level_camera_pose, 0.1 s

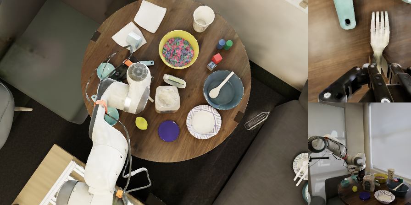R -55 1468 271, 0 100 0, 72 0 69, 17. Camera 1481, 0 99 14, 100 0 0
R486867318500600500572500569017

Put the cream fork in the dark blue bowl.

R485860319502600498568500574000
